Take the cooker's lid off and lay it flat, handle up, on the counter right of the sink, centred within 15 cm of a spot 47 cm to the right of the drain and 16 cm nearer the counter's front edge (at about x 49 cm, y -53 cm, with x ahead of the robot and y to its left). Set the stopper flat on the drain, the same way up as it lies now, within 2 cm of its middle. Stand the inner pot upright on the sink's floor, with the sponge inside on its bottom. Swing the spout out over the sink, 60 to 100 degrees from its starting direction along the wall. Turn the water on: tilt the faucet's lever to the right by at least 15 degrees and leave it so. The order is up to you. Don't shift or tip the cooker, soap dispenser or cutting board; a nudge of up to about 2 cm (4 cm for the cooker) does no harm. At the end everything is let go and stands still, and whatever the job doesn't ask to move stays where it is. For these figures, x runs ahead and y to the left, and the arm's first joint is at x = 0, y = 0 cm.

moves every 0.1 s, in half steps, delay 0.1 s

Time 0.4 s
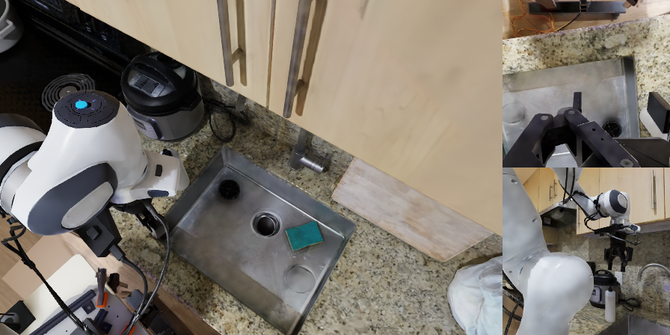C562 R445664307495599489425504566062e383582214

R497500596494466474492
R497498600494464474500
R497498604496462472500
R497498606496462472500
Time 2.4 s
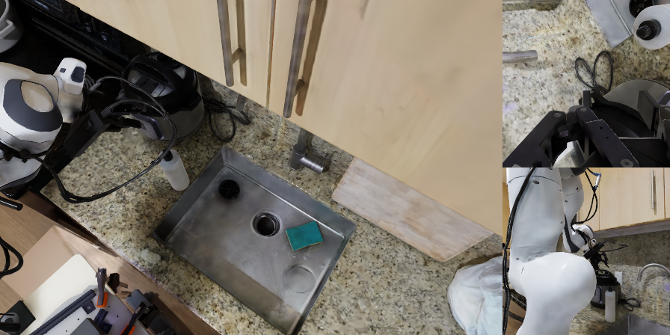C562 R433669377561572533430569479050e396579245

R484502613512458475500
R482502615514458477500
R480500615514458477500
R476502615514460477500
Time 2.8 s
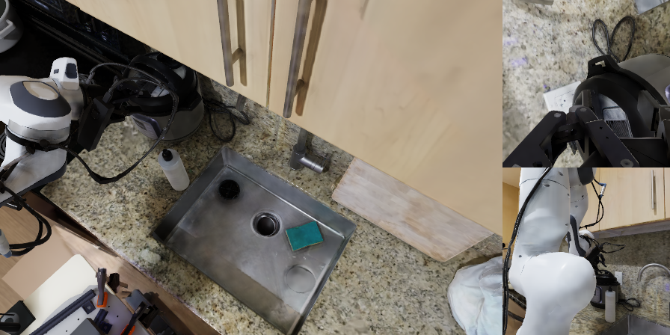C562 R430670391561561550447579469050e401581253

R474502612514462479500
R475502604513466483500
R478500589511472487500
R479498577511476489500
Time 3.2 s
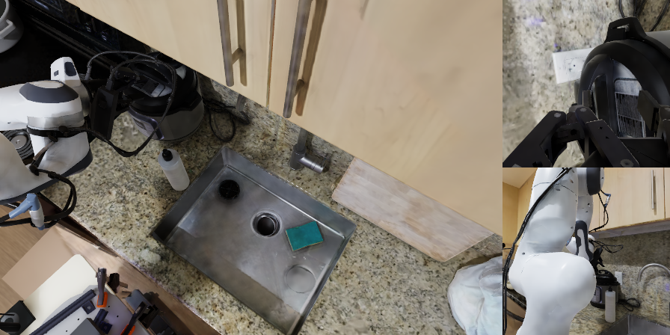C562 R427672405557551565464586465050e406583261

R479496567511480491500
R482494559509482493500
R484494551508486495500
R487492545506488496500
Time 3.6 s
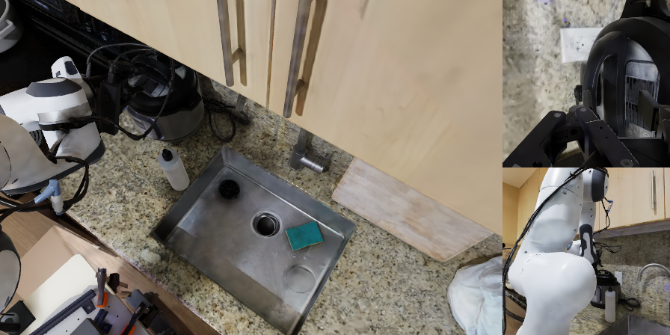C562 R425672412553545572472589464050e409586267

R489494539506488496500
R489494537506488496500
R491494535506490498500
R491494535506490498500
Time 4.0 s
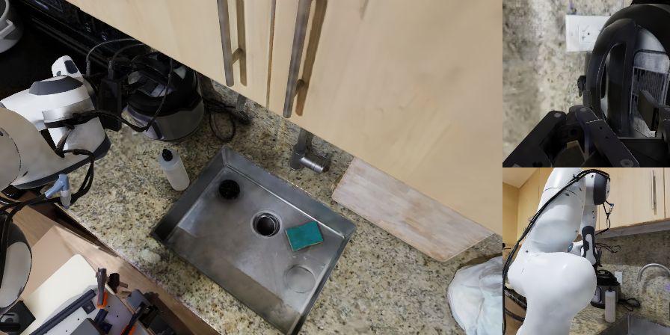C562 R423673416551543575477591464050e411587269

R492492530506492498500
R494492524504494500500
R497492518
R497492516
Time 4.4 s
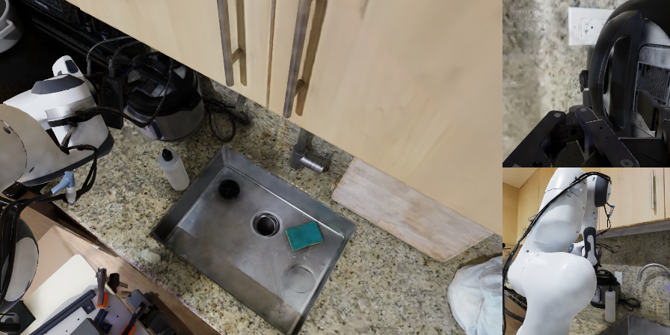C562 R423673418549541577479591465050e411588271

R497492514
R497492514
R499494512
R499496508
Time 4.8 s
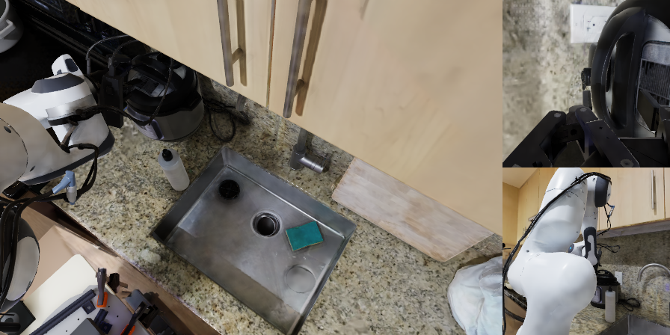C562 R422672419549541577479591465050e411588271

R500498506
R500500502
hold
hold
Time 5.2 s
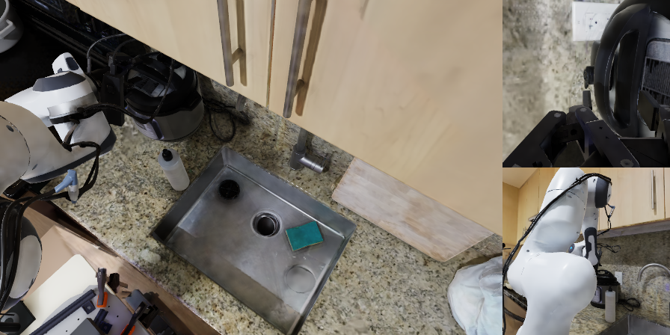C562 R422672420548541578479591465050e412589272

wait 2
R509506513
R518514529500504500500
R525522542
R529528550
R529528550
R527524548
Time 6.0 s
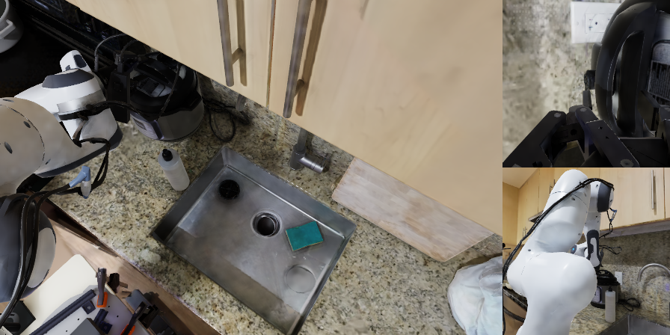C562 R425674424548541578477591466050e414592276

R525518546
R525512546
R521506540
R520504535
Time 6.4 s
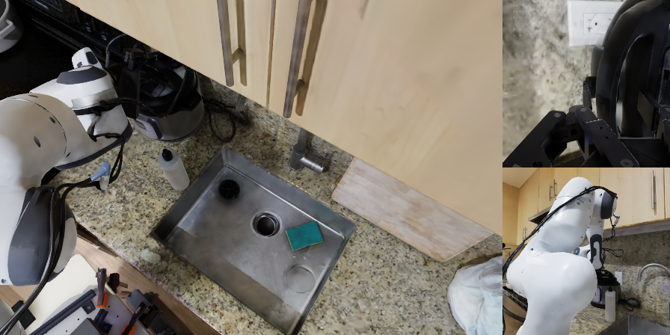C562 R429677430548541577476591466050e417596281

R512504523
R507504515
R503504508
R502504504
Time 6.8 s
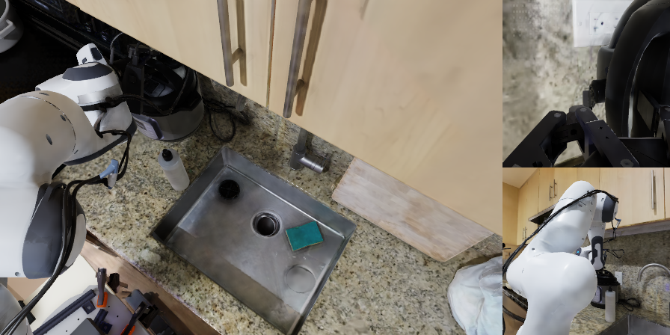C562 R431677433548541578476591467050e418598283

R504504502498502496460
R504504500498502496460
R504502500498502496460
R504498500500502498462
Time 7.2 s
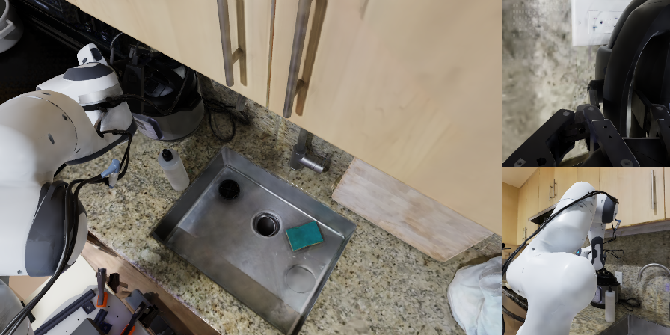C562 R431678434549541577478591466033e419599284

R502494500500502498471
R502496498500502500475
R502496498500502500475
R502496498500502500475
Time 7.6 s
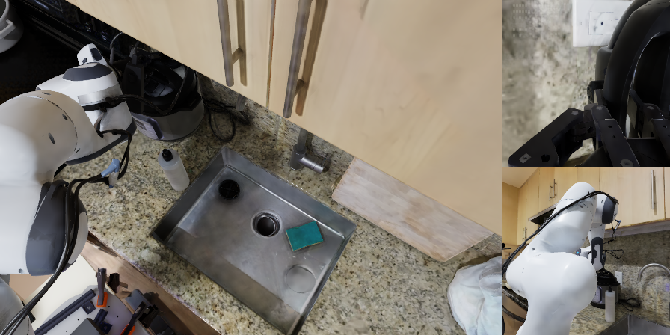C562 R431678434549540577479592466025e418599284

R502496498
R502496498
R502496498
R502496498
R502472498508502497490
R502450500515500493490
R502424500523500488490
R502398500529500484490
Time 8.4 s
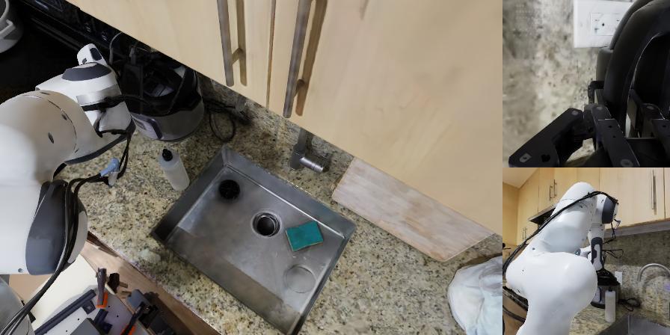C562 R431678434550539577480592467025e418599284

R500362498529500484490
R500328498529498486490
R496334498525498488490
R498344476521496489480
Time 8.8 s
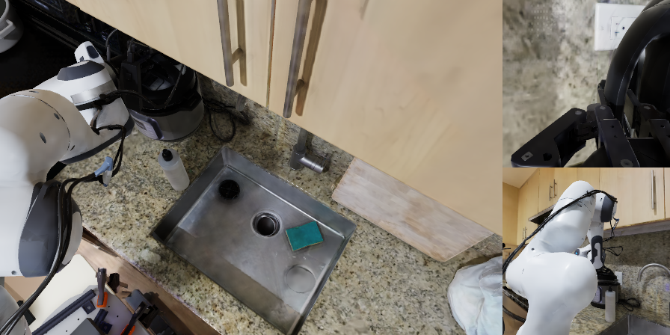C562 R432669435553531579484595474020e417597282

R505364456515498493480
R515400427510500495480
R527426404506502496490
R532444390
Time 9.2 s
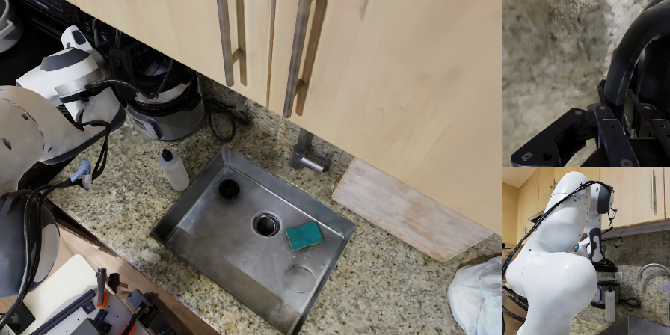C562 R434654432555524580487597480020e414591275

R534452382504504498490
R535452378
R533450380506504498490
R535452380506504498490
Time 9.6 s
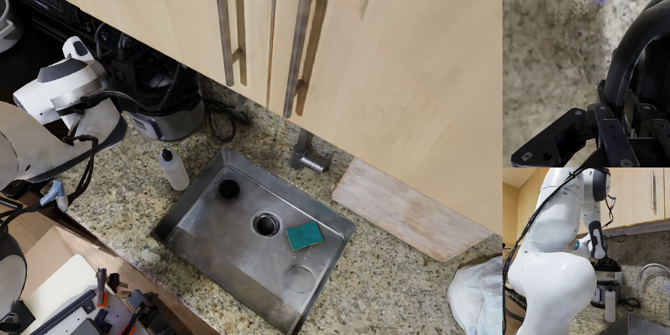C562 R440652419557525578486597480020e410586266

R539456380506506498490
R538460384506506498490
R542466387506508498490
R544470389506510496490
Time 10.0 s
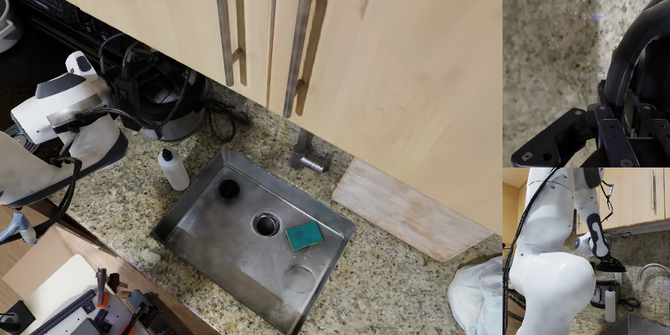C562 R446651406561525575485597480020e405581256

R546472393506510496490
R548474395506510496490
R549476397506510496490
R549476401506510496490
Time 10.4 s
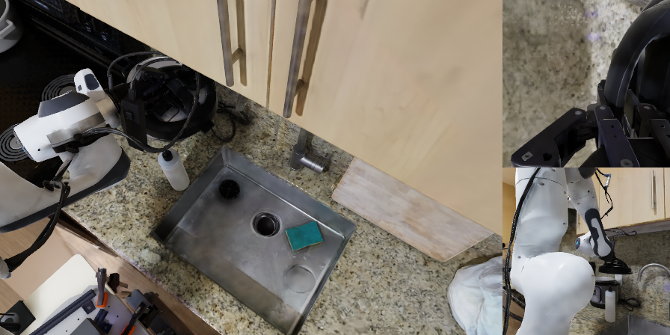C562 R454653393566525570483597481020e402579248

R551478403506510496490
R551480405508512495490
R551480407508512495490
R553480407508512495490
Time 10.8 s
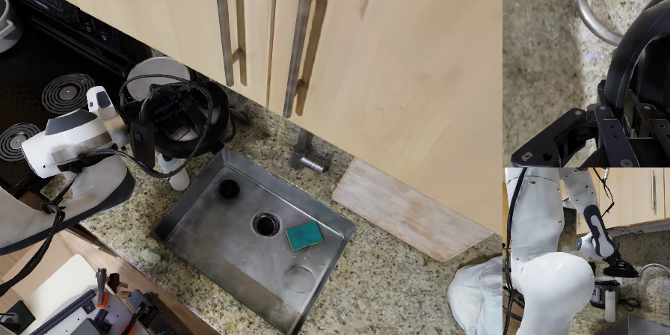C562 R463656380572527564481596482020e399578243

R555480410509512493490
R554478412509512491490
R556478412509514491490
R556480414509514491490
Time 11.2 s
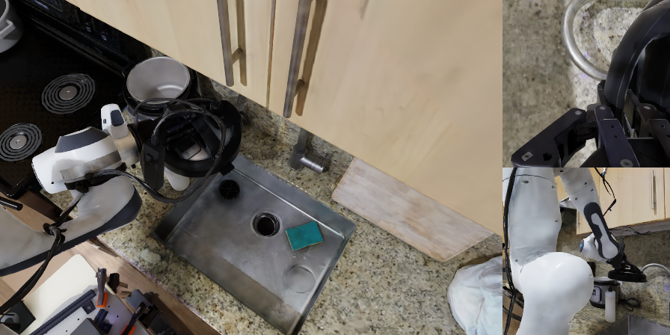C562 R472660369577527558478596483020e397578239

R556480416509514491490
R558482418509514491490
R558482418509514491490
R558482420507514490490
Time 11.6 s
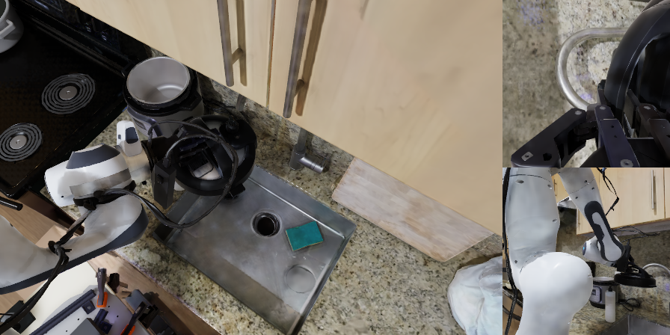C562 R481664358582527551477596485020e397578237

R558484420507514490490
R558484420507514488490
R558484422509514489490
R558486424509514491490
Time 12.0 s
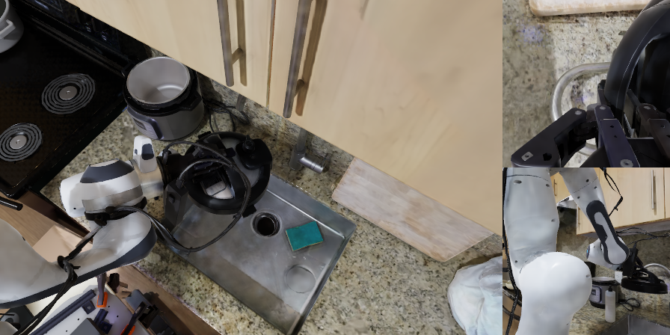C562 R490668347587527542476596487020e397578237

R558488424507514490490
R557488428507512490490
R559490428507512490490
R561494430507512490490
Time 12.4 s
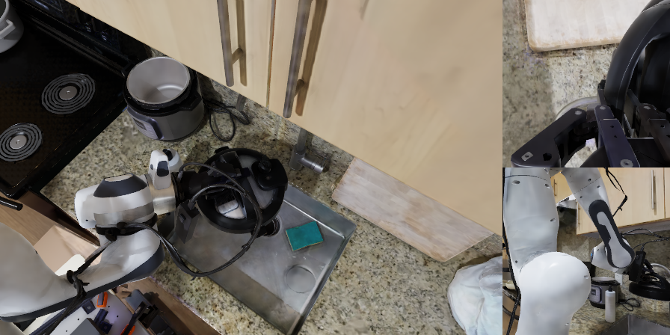C562 R499672335590527534476596490020e398578236

R561496432507514490490
R563500434505514490490
R563500434505514492490
R563500436505512492490
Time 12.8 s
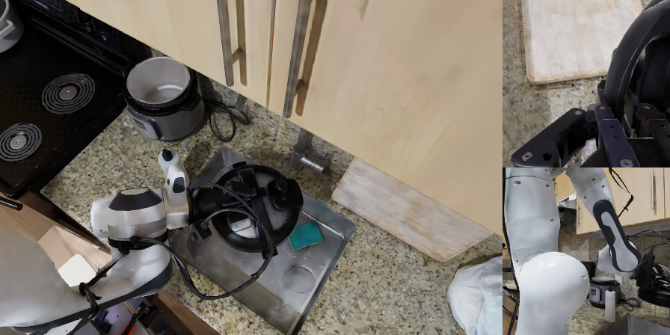C562 R508675324593526524475597492020e401578237

R565500436505512492490
R565500436505512490490
R565500438505512490490
R566502439507512492490
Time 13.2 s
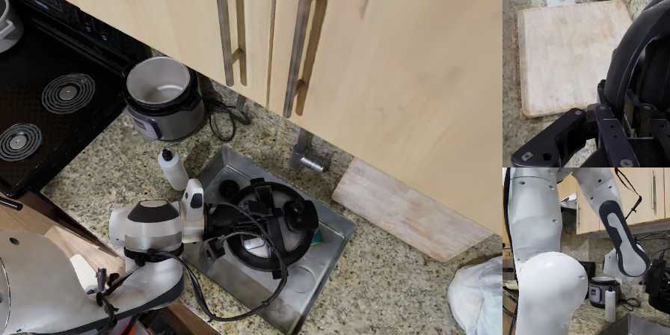C562 R517680313595526515475597494020e405578239

R568502441507512492490
R570500443505512492490
R572498445505512492490
R574500447505512492490
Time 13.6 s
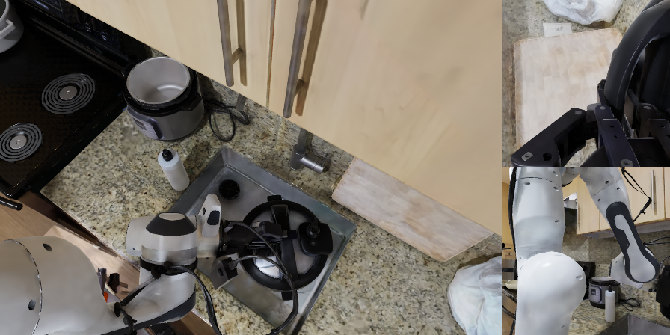C562 R526684302596526506474597496020e410579242

R574500447505512490490
R576502447505512490490
R576502447505510492490
R576504447505510492490
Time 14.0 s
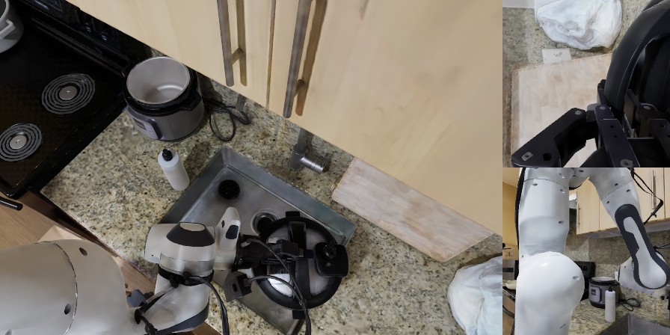C562 R535689291597525496475597499020e416580244

R578502445505510492490
R578504445505510492490
R578504447505510492490
R578506447503510492490
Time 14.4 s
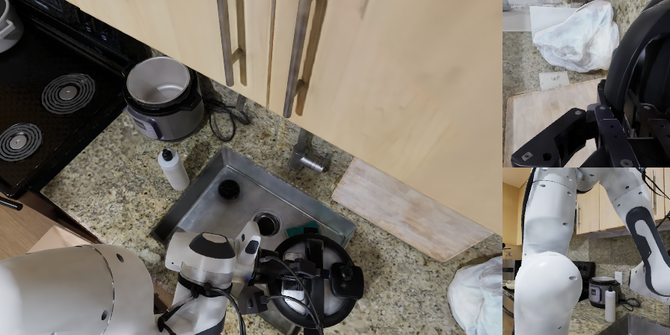C562 R544693281596525488474597501020e423582247

R578506445503510490490
R578506445503510490490
R578508445503510492490
R580508446503510492490
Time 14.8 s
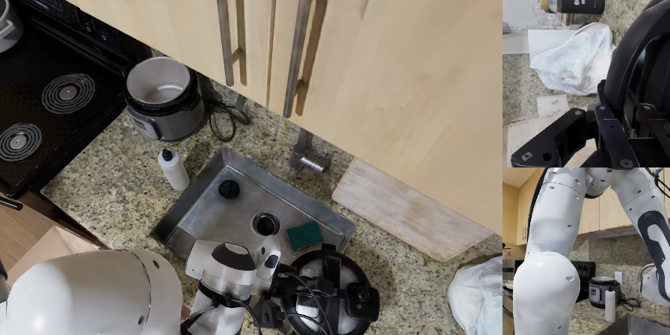C562 R553698271595525479475597503020e431585249

R580508446505510492490
R580510446505508492490
R580512444505508492490
R580514446503506492490
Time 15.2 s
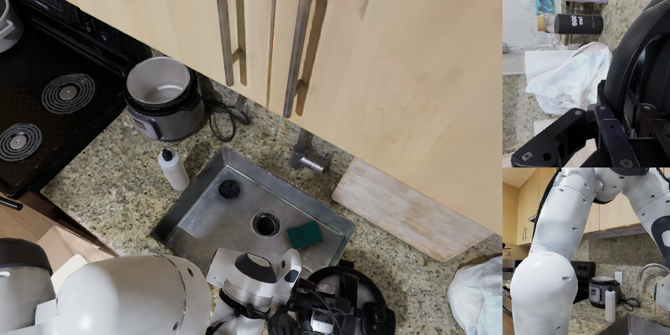C562 R562702261593524472476597505020e439590251

R582518446502504494490
R582522448502504494490
R582524450504502494490
R575534455504500496490
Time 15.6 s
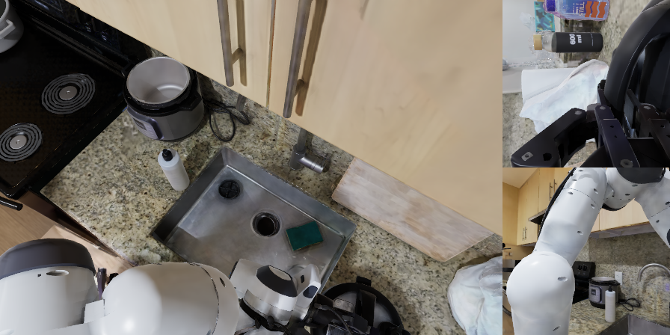C562 R571708251591523466478597506020e447595252

R569540465504498496490
R558542472504496496490
R547530483504496496490
R537526493504494496490
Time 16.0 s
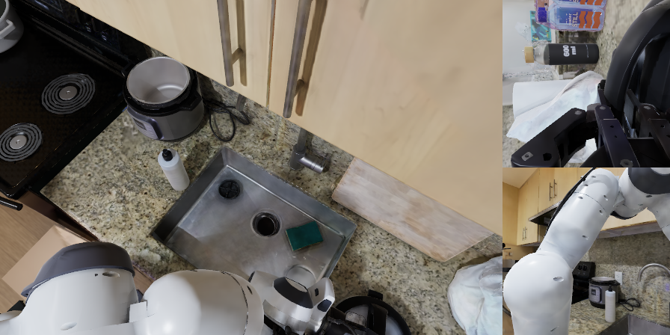C562 R578716244590523463478597506020e455602253

R530518500504494496490
R524512504504494496490
R522506502504494496490
R520502501504494494490
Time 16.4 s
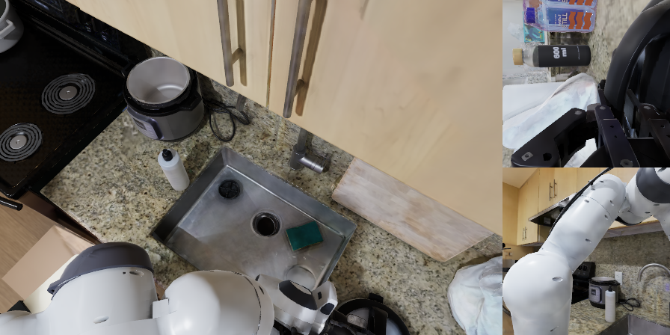C562 R580722244590523463477597507020e459607254

R518498501504494494490
R516502501504494496490
R514506499504494496490
R512510499504494496490
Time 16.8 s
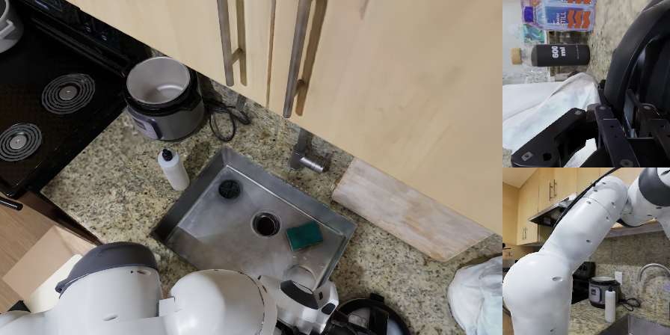C562 R582723244590523463478597507020e461608254

R510510499504494496490
R508508499504494498490
R506508498504494498490
R506508498504494498490
R506508498504494498490
R506508498504494498490
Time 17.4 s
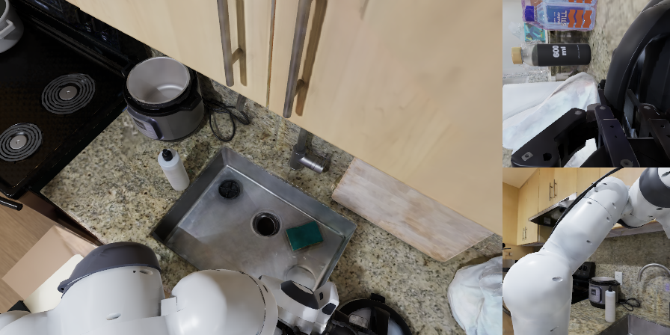C562 R582723244590522463479598506020e461609254

R504508498
R502510496
R500510498
R498510498
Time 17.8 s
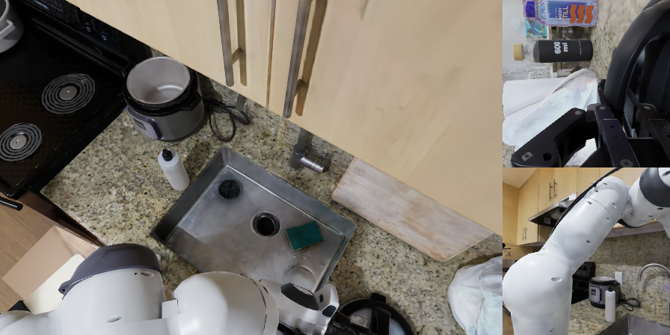C562 R583723244591521466480598506020e461609254

R498510498
R498510498
R498506500505502510514
R500500502509502519510
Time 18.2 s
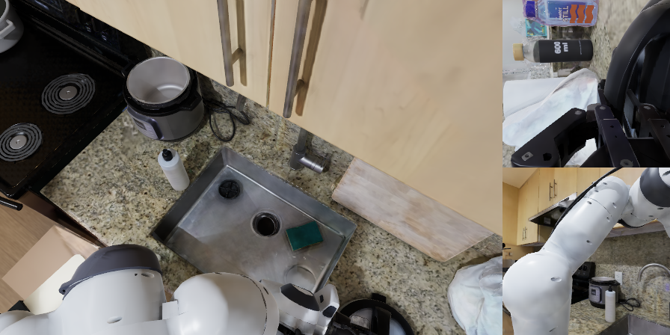C562 R583723244591521466480598507020e461609253

R498500502512502527520
R494498504512502533514
R463482515508502527507
R432472527505500520500
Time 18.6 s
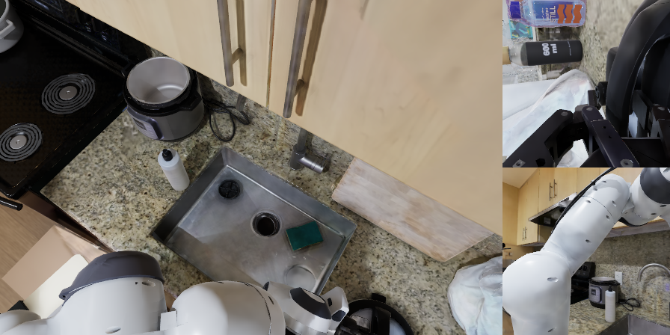C562 R585724243589531467472595512040e461608251

R415466536501500514500
R396466547499500514500
R386462554497500514500
R384460556497498514500
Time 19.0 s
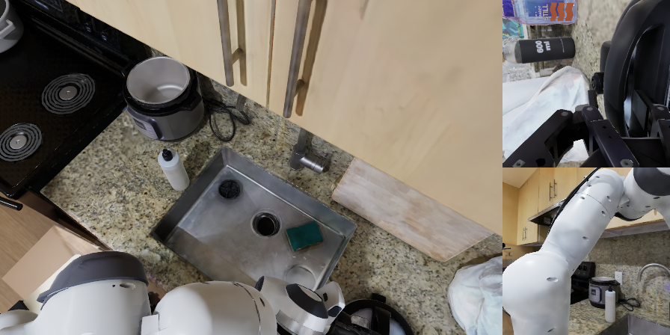C562 R579722247588536468467593515040e457603250

R387466562495498516500
R391472566495498518500
R397480569495496518500
R401488573496494522500
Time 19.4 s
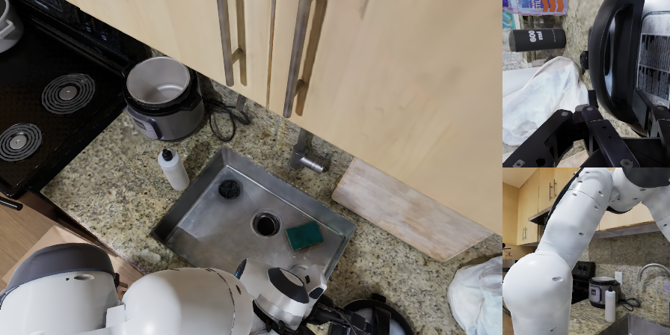C562 R568719257586541470462591515040e450597252

R403496573496494524500
R407500574496492526500
R408506576496490528500
R408510576498488528500
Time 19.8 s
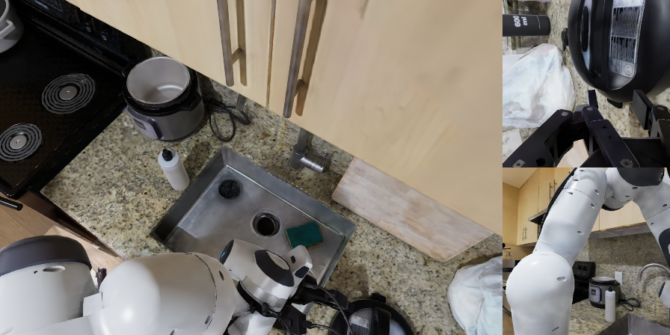C562 R559720268584547472455588514040e446595253

R411514574498488528500
R411516574498488530500
R413518574498486530500
R415518574498486530500
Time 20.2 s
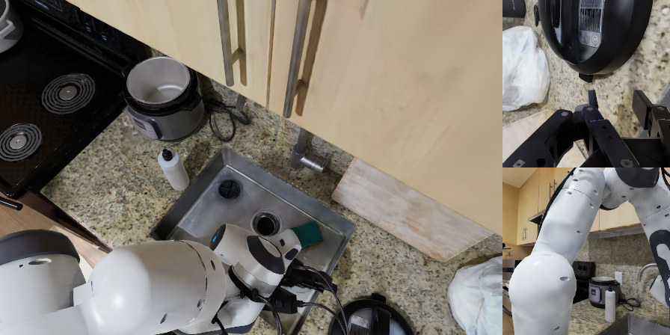C562 R550724280579557476444582511040e444594255

R414518576498484530500
R414520576498484532500
R416522576498484532500
R416526576498484532500
